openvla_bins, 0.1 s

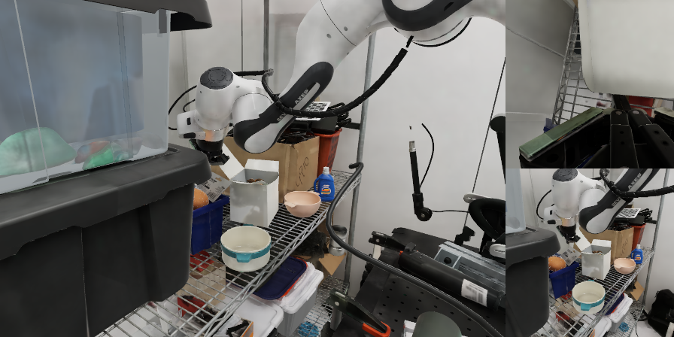R -139 -16 931, -19 52 84, 81 56 -17, 0. Camera 453, 0 -95 -30

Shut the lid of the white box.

133 124 125 126 130 122 0
